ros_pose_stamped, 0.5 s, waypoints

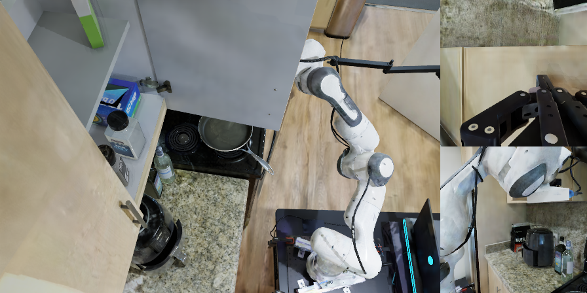R 424 -411 631, 81 53 -26, -56 83 -3, 0. Camera 448 263 1602, 1 -46 -89, -100 -3 0
pose: {position: {x: 0.4236, y: -0.4111, z: 0.6314}, orientation: {x: -0.240, y: 0.756, z: 0.165, w: 0.587}}
gripper: {position: 0.0002}

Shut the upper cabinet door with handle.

pose: {position: {x: 0.4229, y: -0.3911, z: 0.6264}, orientation: {x: -0.263, y: 0.746, z: 0.210, w: 0.574}}
gripper: {position: 0.0000}
